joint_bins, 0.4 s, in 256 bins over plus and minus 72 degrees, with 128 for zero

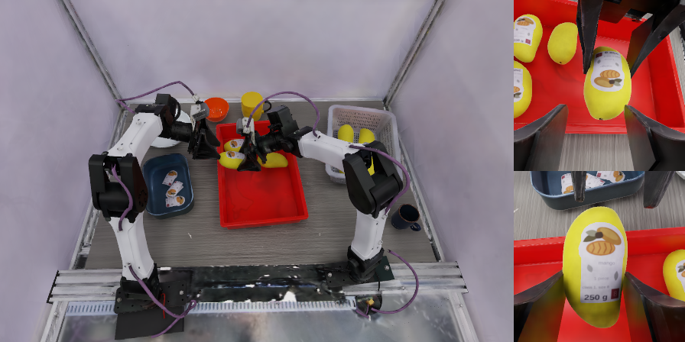R joints 26 108 75 -9 -52 -33, 359 14 148, 6 91 -41, 100 -8 -4, 53. L joints -10 119 102 -59 70 60, 388 82 185, -10 -94 -33, -97 1 26, 58. Camera -162 21 923, 52 -6 -85, -11 -99 0

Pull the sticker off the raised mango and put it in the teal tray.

128 128 128 128 127 127 38 128 128 128 128 128 129 168
